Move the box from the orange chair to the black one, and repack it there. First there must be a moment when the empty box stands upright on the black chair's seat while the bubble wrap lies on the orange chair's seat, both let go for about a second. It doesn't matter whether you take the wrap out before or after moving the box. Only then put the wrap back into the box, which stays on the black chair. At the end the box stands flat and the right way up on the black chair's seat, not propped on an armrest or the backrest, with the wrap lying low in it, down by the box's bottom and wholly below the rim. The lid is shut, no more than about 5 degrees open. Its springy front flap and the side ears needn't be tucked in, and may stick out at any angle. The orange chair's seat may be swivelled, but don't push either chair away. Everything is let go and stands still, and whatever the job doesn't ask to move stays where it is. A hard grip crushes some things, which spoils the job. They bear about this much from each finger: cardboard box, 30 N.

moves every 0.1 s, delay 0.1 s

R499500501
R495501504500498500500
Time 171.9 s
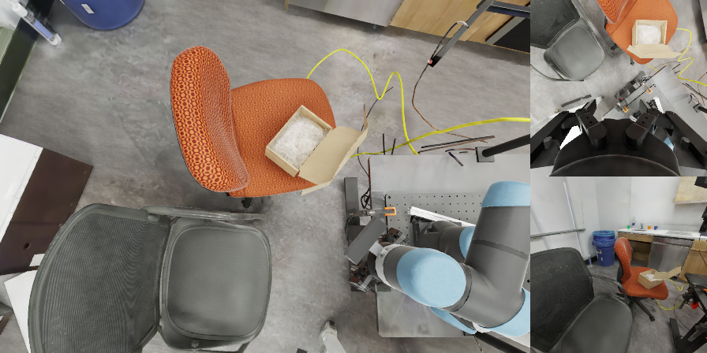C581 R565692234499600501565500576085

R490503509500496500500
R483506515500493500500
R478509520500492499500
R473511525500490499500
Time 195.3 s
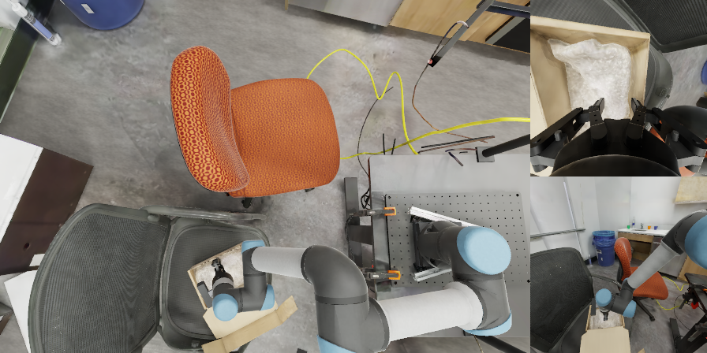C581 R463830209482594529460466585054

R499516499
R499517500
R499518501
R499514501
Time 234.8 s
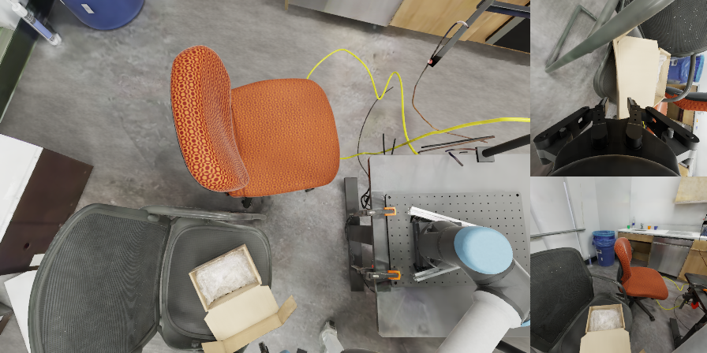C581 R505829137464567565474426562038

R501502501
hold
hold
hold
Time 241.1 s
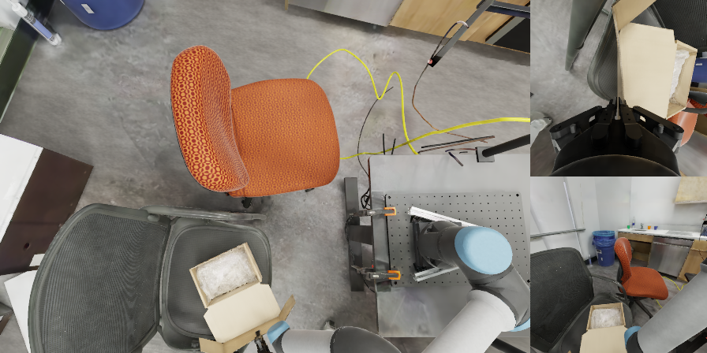C581 R500827148476587543463451579005

R497473500485499494496
R497473501485499493514
R497473503485499494500
R497473504485500494500
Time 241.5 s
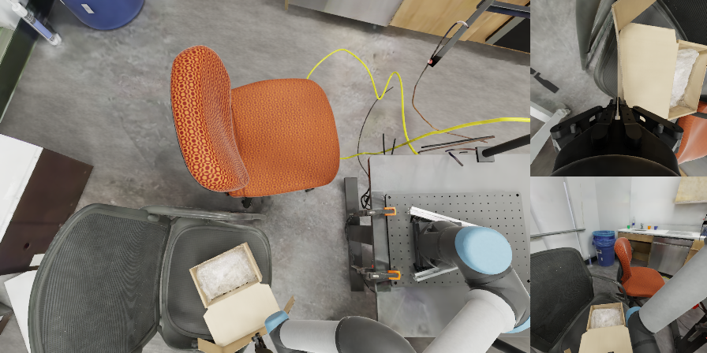C581 R500819149484595526459470586008

R496473505485500494492
R496474505485499493486
R495475507485499493487
R495475508485499494500
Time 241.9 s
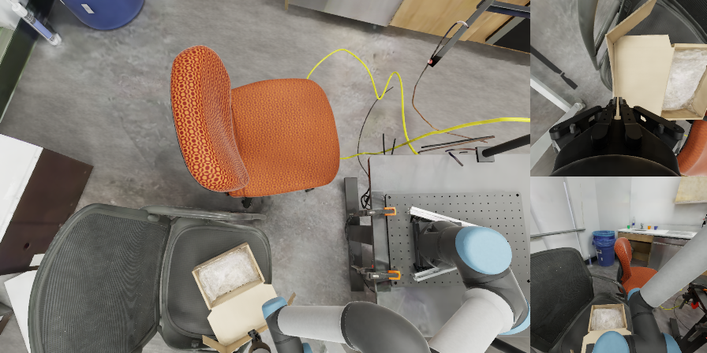C581 R499811151492599508456489589005

R494476509485500494500
R495476510485499494500
R494477511485499493500
R494477513485499493495
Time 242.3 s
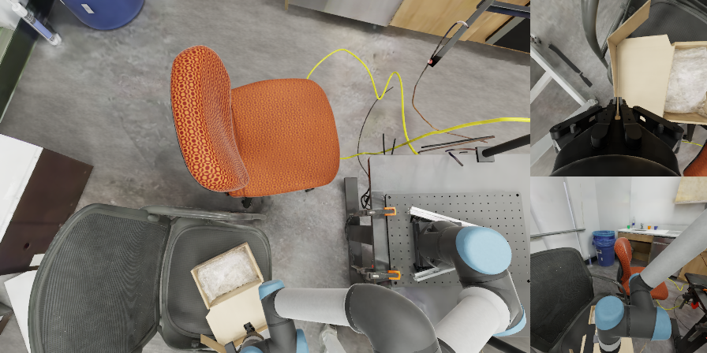C581 R498804155501599490456510589005

R493477514485500493514
R492477514485500494500
R491478515485499494500
R490479516485499494492
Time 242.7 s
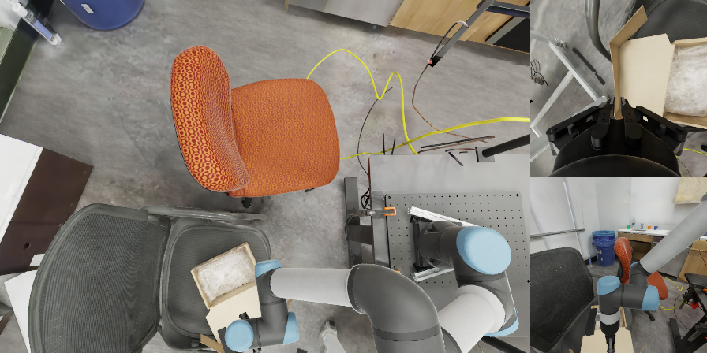C581 R496797160510595472457530585016

R489480516486499494486
R489480516487500495486
R492486509492500497500
R495491504496500499500
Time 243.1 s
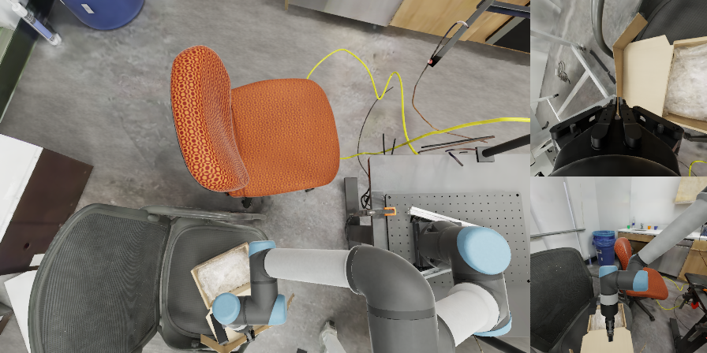C581 R493792166518588456460547579005

R497495499
R497496499
R497496499
R498496499
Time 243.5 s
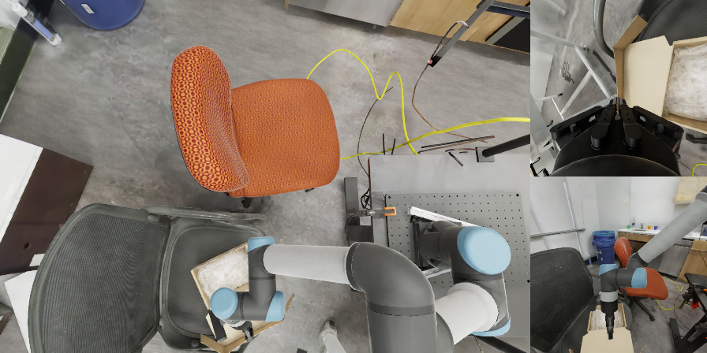C581 R493791166519587455460549578004

R499497499
R499498499
hold
hold
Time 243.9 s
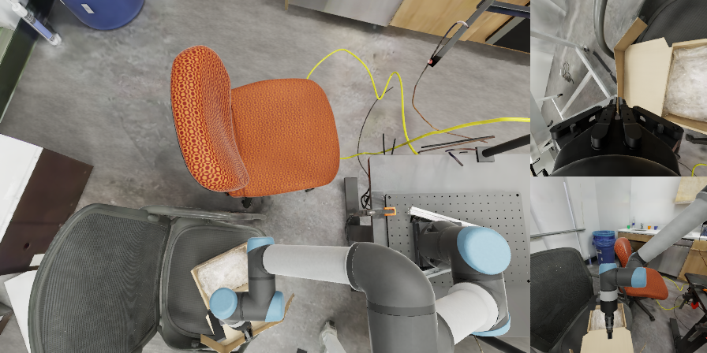C581 R492790166518587455460549578004

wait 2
R501502498501500500496
R504510494506499500514
R508521489512498500500
R513532484518497500500
R515539481523497501491
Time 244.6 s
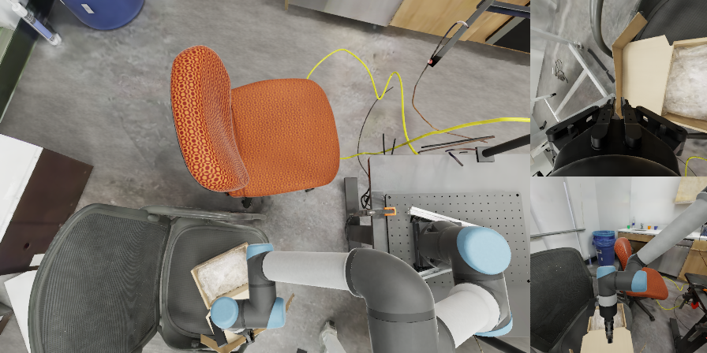C581 R494794164519591463458541581016

R516542479526497504486
R515543477529498507487
R515540476529498510500
R513535474529499512500
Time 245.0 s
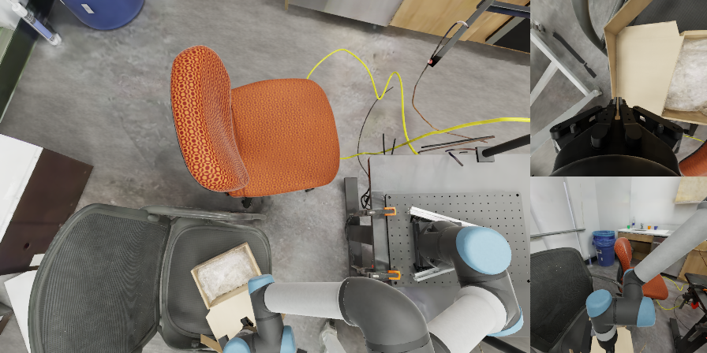C581 R499807156513599495454511588005

R511528474526499515500
R510522474523500517500
R510516476520500517495
R509512478516500515514
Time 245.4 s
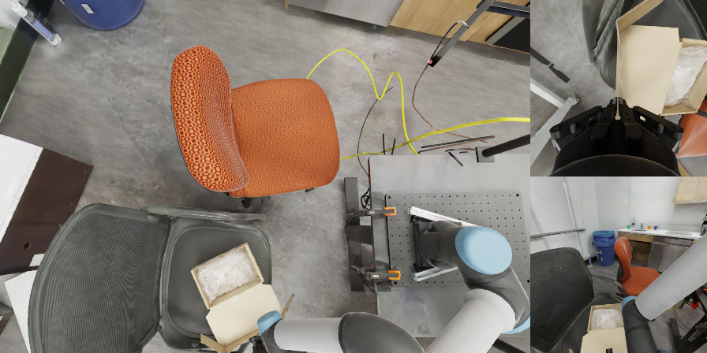C581 R502815147493596526455474586005

R507508482512499512500
R505506489507499508500
R504505496503500504492
R503505500501500501486
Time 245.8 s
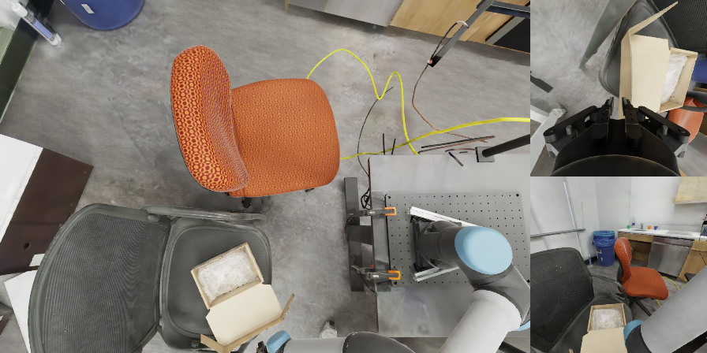C581 R504816141479590538460457581019

R503506501500500499486
R503506501
R502506501
R502505502
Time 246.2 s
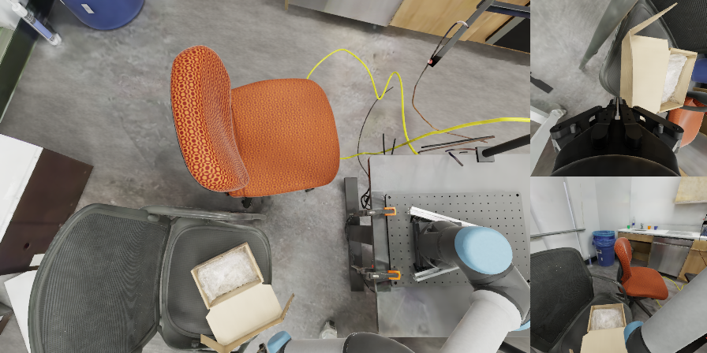C581 R504817141479590538460457581004

R501503501
R501502501
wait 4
R499504501503501501496
R497515504509502502514
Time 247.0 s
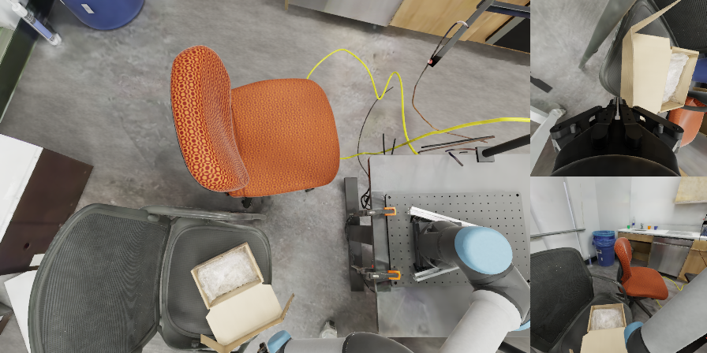C581 R504818141479590539460456581004

R494527506517504504500
R492537506524504507500
R492539504528503511491
R493538501529500513486
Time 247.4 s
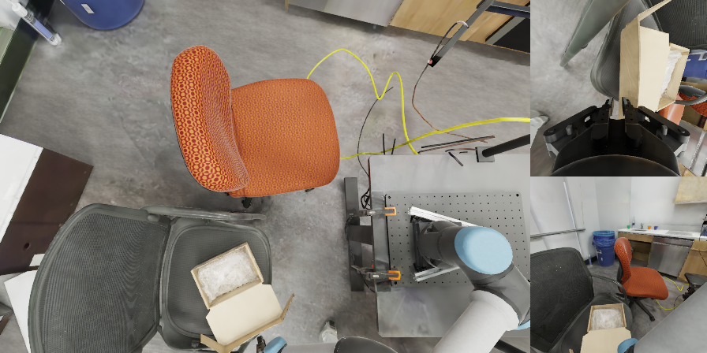C581 R502827143476578558467437571018

R494532497527497514487
R495525493521496512500
R498516493514496508500
R500507495506498504500
